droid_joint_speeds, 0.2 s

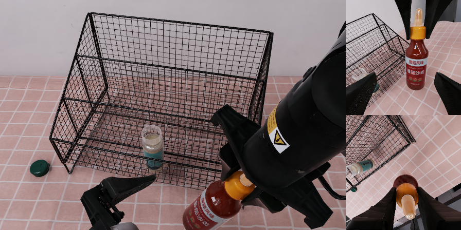R joints 49 81 -65 -3 63 100, 206 -66 198, 20 20 -96, -72 -64 -28, 30. L joints -72 75 -14 -35 -43 34, 181 24 165, 66 -68 -32, -75 -58 -31, 90. Camera 26 12 510, 69 1 -73, 0 -100 -2

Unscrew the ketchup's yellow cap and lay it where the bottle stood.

[0.09, 0.02, -0.04, -0.05, -0.03, 0.19, 1.00, -0.08, 0.05, 0.02, -0.05, -0.09, 0.01, 0.09]
